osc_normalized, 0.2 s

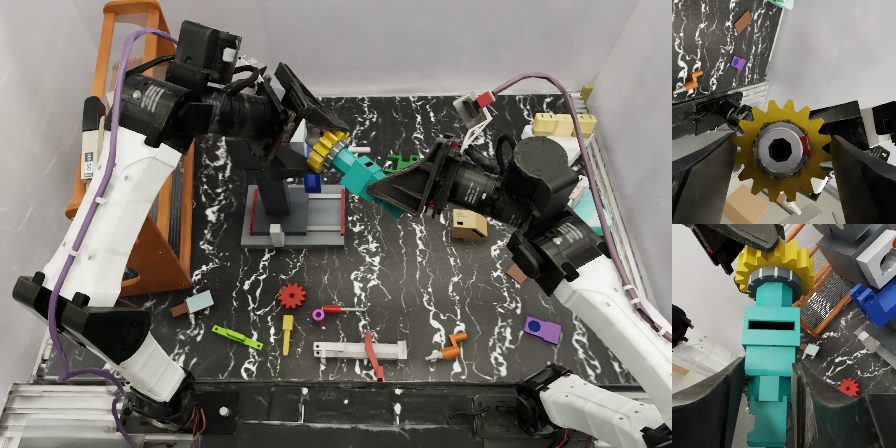R 230 -39 367, 43 90 1, 69 -32 -65, 34. L 284 41 382, 33 -74 -59, 32 -50 80, 69. Camera -172 -4 921, 52 4 -85, 2 -100 -4

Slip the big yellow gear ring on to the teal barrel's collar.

[0.017, 0.010, -0.028, -0.016, 0.021, -0.010, 1.00, -0.035, -0.025, 0.014, -0.027, 0.007, -0.042, -1.00]
